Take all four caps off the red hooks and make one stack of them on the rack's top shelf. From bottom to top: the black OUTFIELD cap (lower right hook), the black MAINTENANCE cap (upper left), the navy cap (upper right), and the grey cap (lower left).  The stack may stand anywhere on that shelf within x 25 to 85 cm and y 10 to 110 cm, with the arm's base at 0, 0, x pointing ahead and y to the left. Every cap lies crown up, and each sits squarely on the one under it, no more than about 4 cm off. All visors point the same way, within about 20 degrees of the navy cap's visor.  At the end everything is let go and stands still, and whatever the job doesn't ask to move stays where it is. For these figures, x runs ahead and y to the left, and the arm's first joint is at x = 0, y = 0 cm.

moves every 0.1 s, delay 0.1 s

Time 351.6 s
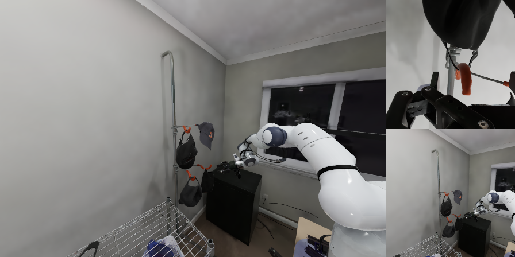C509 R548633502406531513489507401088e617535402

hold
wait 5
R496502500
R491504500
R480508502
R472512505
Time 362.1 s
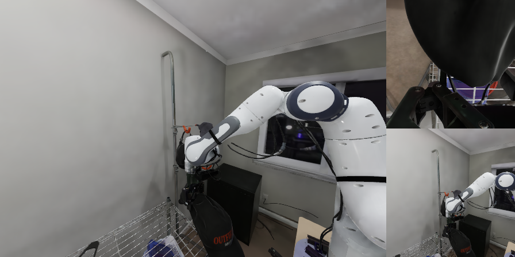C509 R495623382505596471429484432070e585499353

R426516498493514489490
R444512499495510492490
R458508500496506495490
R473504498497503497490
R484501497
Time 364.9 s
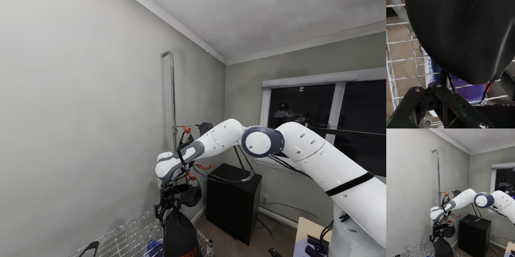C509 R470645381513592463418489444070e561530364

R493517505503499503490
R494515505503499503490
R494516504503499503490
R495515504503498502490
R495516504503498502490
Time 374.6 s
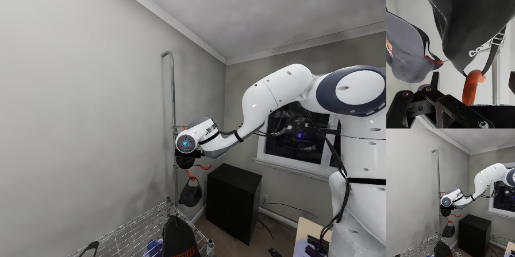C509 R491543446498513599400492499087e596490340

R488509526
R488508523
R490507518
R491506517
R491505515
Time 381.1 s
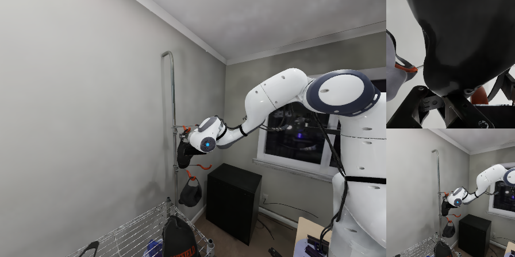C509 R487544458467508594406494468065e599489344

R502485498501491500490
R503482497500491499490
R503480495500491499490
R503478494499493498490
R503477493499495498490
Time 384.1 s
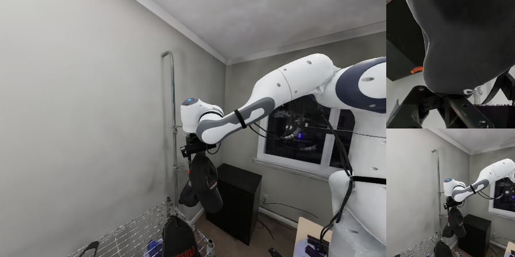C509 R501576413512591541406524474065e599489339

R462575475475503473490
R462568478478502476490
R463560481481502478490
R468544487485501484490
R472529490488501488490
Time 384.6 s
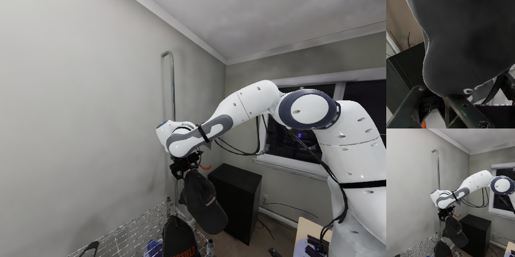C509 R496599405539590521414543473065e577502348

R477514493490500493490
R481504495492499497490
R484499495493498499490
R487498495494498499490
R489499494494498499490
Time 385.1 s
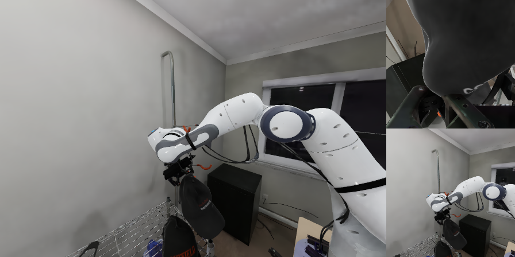C509 R493605405545588516417548472065e568511351

R489501494494498499490
R488501496496499500490
R488499500
R489495502
R492493503
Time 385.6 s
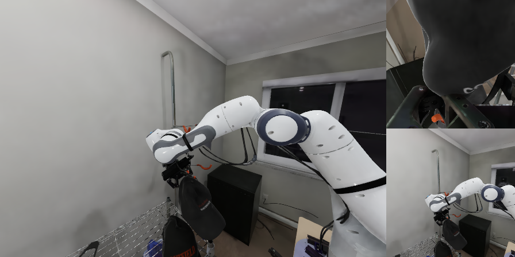C509 R491606403547587512418549468065e566513352

R496493502
R499495501
hold
R502500499
R503501499
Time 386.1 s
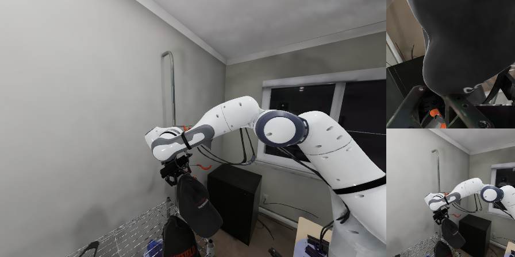C509 R489605403546588512418547468065e565514352

R503501499
R503501499
R503501499
R503501499
R502501499
R502500499
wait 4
R497501498
R494504496
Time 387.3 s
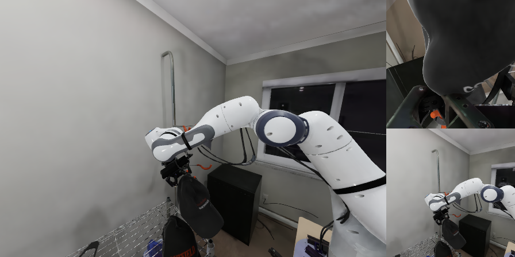C509 R490605403547588512418548468065e565514352

R485513490
R476521485
R467530481500501501490
R460536480
R461534485500502501490
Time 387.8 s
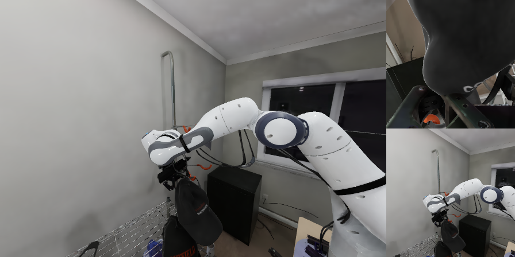C509 R487608398547588512418548467065e563516351

R460537488
R461539489
R467533492499503500490
R474536495
R481537497
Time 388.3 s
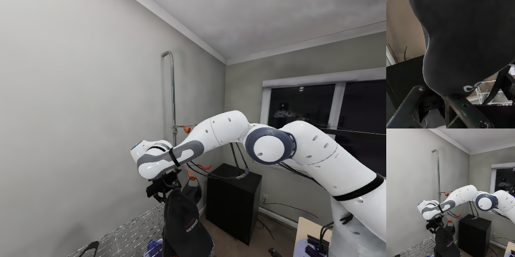C509 R476621391546588512418547467065e555528350

R486532499
R490530500
R490527501
R490525501
R490520502
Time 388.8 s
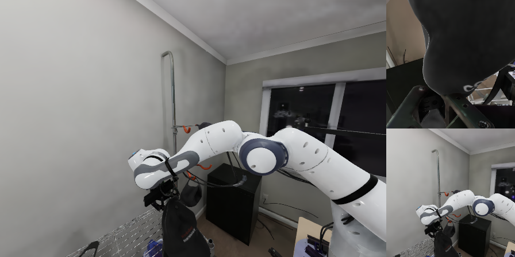C509 R475629390548587510419548467065e552535350

R489519502
R489518502
R489519502
R489518502
R490518502
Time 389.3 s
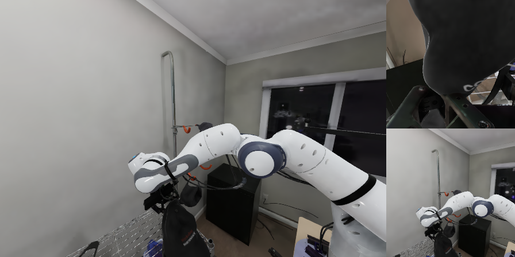C509 R475633390548587510419548467065e551537351

R490518502
R490517503
R490515503
R490512503
R490510503
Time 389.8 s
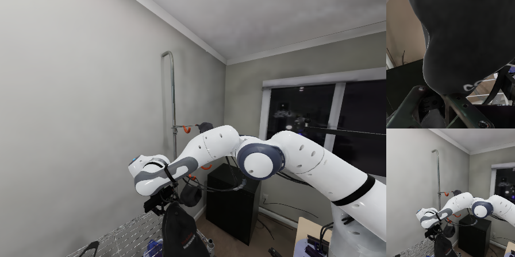C509 R475636390548587510419548467065e551539351

R490509503
R490509503
R491509503
R492506503
R494502502
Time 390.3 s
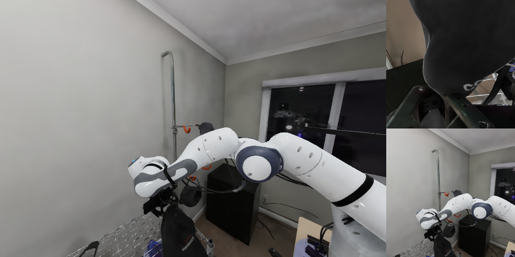C509 R473638390547588510418548468065e550541351

R497499501
R498497501
R500497501
R501498500
R503499500
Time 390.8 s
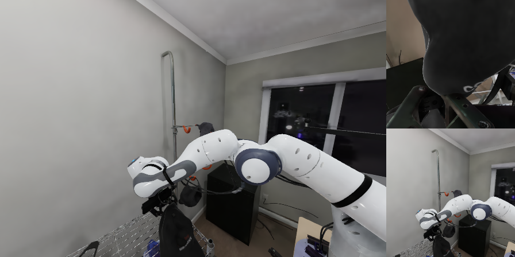C509 R471639391546588510417546469065e550543351

R503499500
R503499500
R503499500
R503500499
R503500499
R503500499500500500522
R503500499500500500522
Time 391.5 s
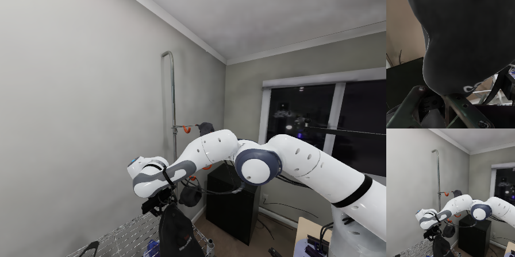C509 R471639391546588510417547469065e550543351

R503500499500500500522
R503499499500500500514
R502499499500500500505
R501498500
R501498500
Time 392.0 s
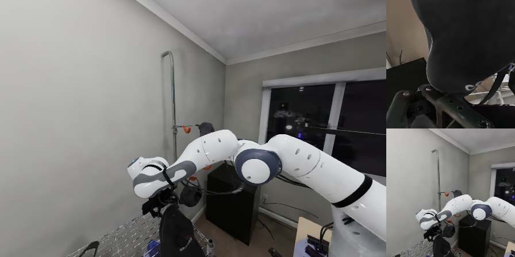C509 R472639391546588510417547469087e550543351

R500498500
R500498500
hold
hold
hold
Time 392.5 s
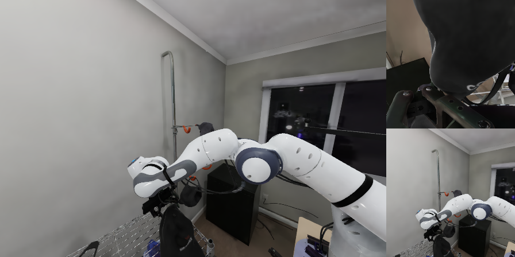C509 R472638391547588510418547469087e550542351

hold
hold
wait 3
R497496500501499500500
R495491500502499501500
R490481499504497501500
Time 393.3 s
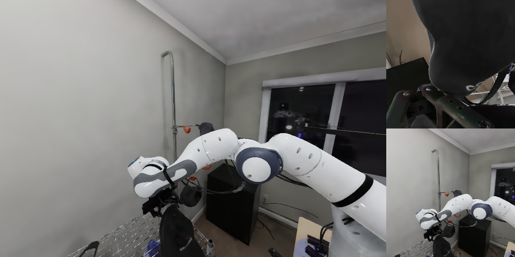C509 R472638391546588510417547469087e550541350

R486472498506496502500
R486463501508496503500
R488458505509496504500
R497449515510497506490
R506443523509498508490
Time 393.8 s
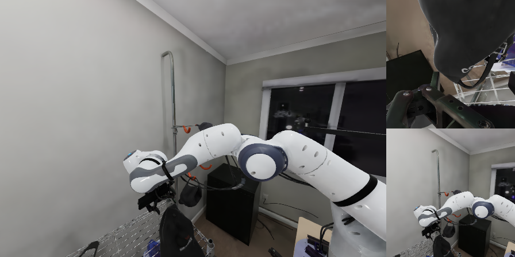C509 R467628390541590516416544469086e552535348

R517432531509500511482
R524423535509501513491
R531419538510501514482
R536418537511500514491
R543424538516500512484
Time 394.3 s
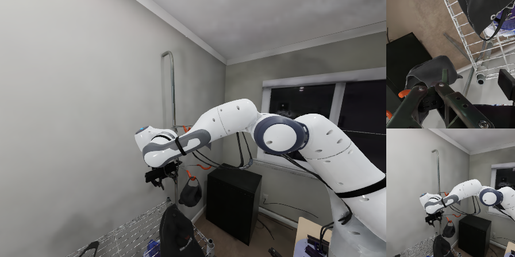C509 R470599405523594526408530476057e565513347

R549430539520499510493
R557443541527499506489
R563452542533499503500
R569466542539499500500
R571476541543499497500
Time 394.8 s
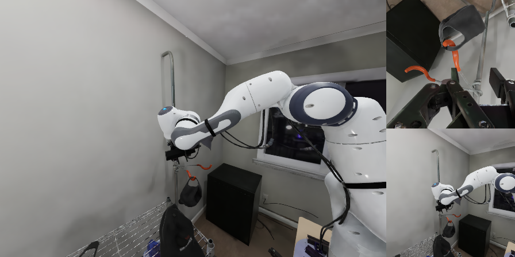C509 R487577422516584552405527486045e584496343

R571484538545499495500
R568488537545499494500
R563488537544499494500
R560484537543499493500
R550480533538500494500
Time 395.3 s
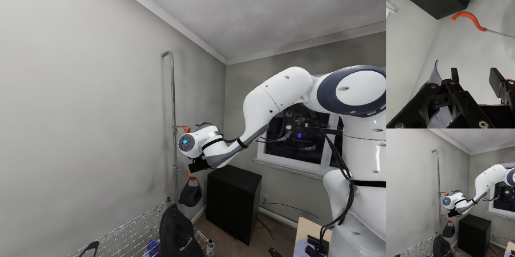C509 R515574440523543587407536507045e596489339

R539477528534499495500
R522476520526499496500
R510477515520498497500
R498478510514498498500
R490480507510498498500
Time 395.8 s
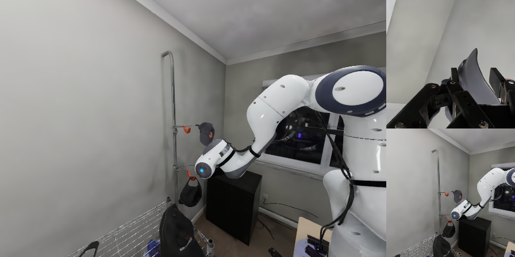C509 R533573448525513596409536519045e597489339

R487481506508498498500
R486481505507498498500
R485482505507498498500
R485482505507498498500
R486485504506499499500
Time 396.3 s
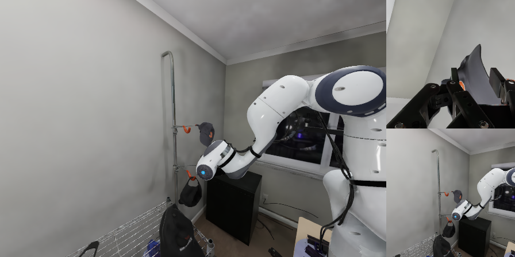C509 R533571449525509596409536520045e597489340

R488490504504499499500
R491496503
R495500502
R498502501
hold
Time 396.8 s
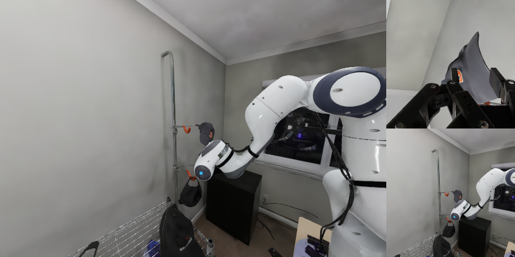C509 R530568450524505597409536521045e596489340

hold
hold
hold
R502499500
R502499500
R502499500
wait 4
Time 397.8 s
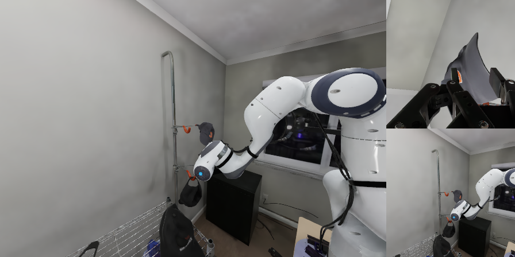C509 R529568450524505597409536521045e595490340

hold
R502500504
R503502508
R505505518
R506508527500500500500
R505510534
R503513537
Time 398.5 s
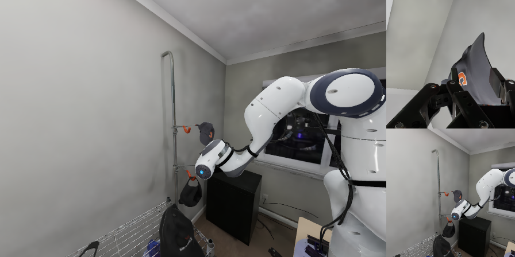C509 R532567453525504597409536522045e595490341

R501514535
R499514531
R497512528
R496511525
R495510520
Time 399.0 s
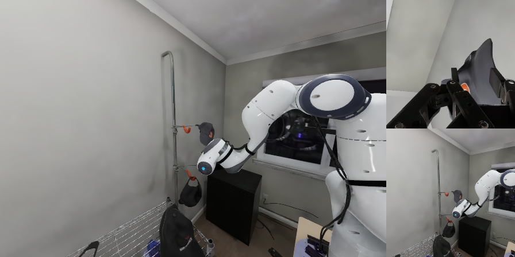C509 R535569463526503597410536523045e594491344

R496510519
R496510517
R496509517
R496509516
R496509516
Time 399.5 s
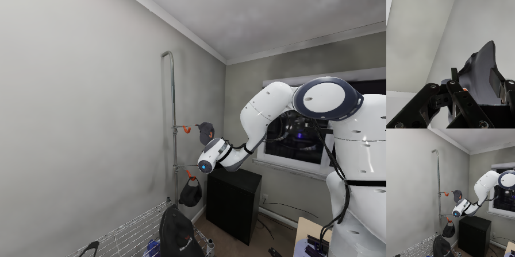C509 R536569468526503596410536523045e592492346

R496509516
R496509516
R495509513
R495509511
R494509509
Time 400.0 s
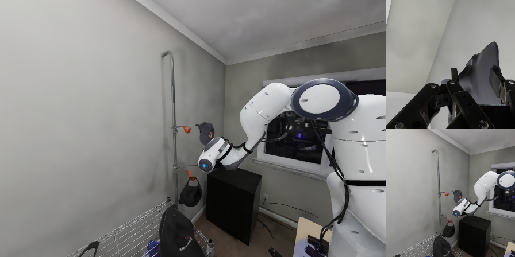C509 R537569471526503596410536523045e592493347

R494509507
R494509507
R494509507
R495507506
R496505504
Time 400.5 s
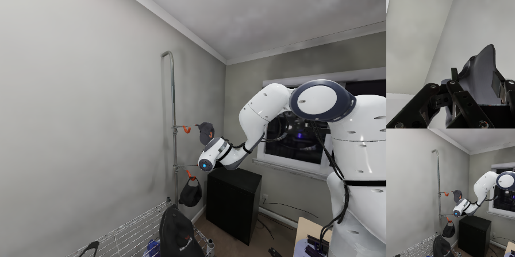C509 R536571472525504597409536522045e591493348

R497502501
R498500499
R499499498
R500499498
hold
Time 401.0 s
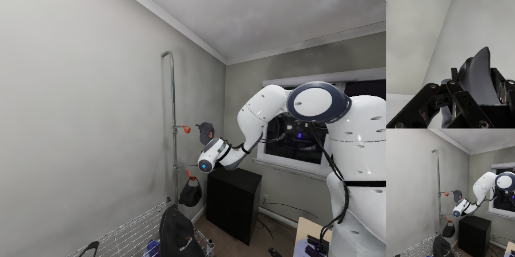C509 R535572473524505597409536521045e590494348

R502499499
R502499500
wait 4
R501499499500501500460
R501499499500501500460
R501499499500501500460
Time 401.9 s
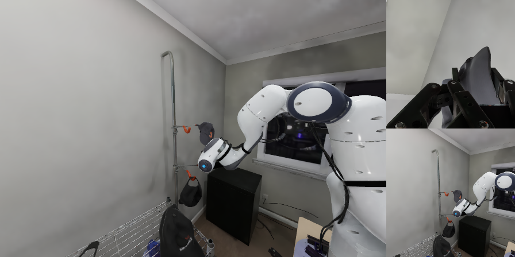C509 R535572473524504597409536521038e590494348

R501499499500501500467
R501499499500501500476
R501499499500501500486
R501499499500501500495
hold
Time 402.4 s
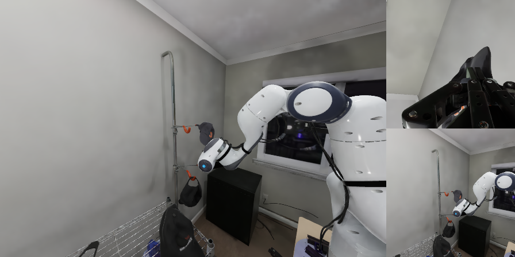C509 R535572473524504597409536521004e590494348

hold
hold
hold
hold
hold
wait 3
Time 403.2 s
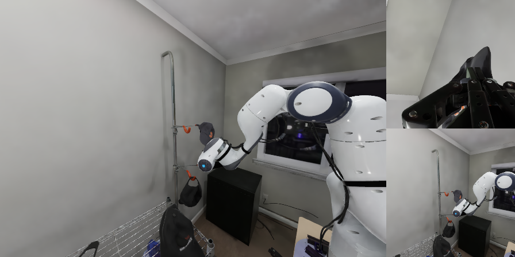C509 R535572473525505597409535522004e590494348

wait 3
R501496499
R503491499
R507482499
R510475500
R514471500
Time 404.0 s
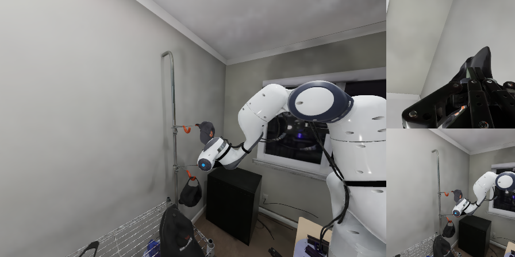C509 R536569473526504597409535523004e591493348

R519470500
R524473500
R526475500
R527477499
R526479499499497500497
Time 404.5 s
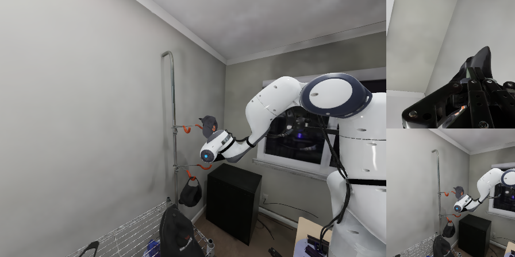C509 R542557473528504596410535525004e600489345

R529480496499496499497
R531482494499495499497
R534484490499496499497
R536485487499496500497
R531489476498501501497
